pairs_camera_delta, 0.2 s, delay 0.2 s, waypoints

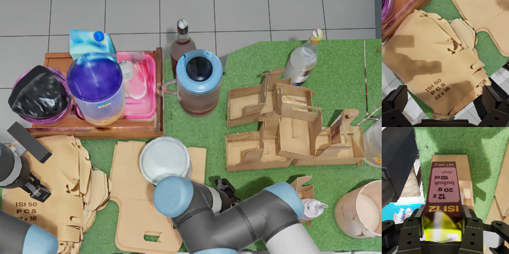R 106 200 1110, 49 26 83, -1 -95 30, 37. L -353 111 1043, 1 24 97, 74 65 -16, 85. Camera 1351, 0 -27 -96

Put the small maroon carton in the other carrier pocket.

R: position x=+68 y=-34 z=-47 rotation rx=-0.9 ry=-0.1 rz=-0.5 grip=-37
